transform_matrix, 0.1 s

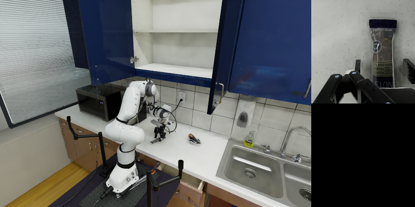R 494 57 207, -34 10 -93, 37 93 -3, 69. Camera -631 -622 1138, 78 49 -39, 53 -85 0
matrix: -0.866 0.365 -0.341 0.494 0.352 0.930 0.103 0.057 0.355 -0.030 -0.934 0.207; gripper: 0.069

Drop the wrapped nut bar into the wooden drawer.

matrix: -0.873 0.367 -0.321 0.501 0.343 0.930 0.130 0.058 0.347 0.003 -0.938 0.200; gripper: 0.068
